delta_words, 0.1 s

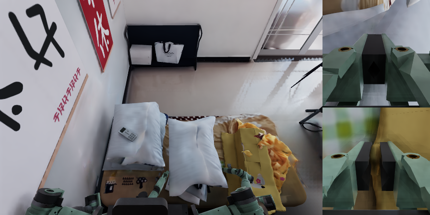R 598 1577 603, 5 91 42, 100 -1 -10, 8. L 47 1325 478, 41 46 79, 22 -89 40, 0. Camera 1609, 0 76 65, 100 0 0

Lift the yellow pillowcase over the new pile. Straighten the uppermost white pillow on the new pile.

R near 1 tipaway 0 close 8 L right 0 tipaway 0 open 1
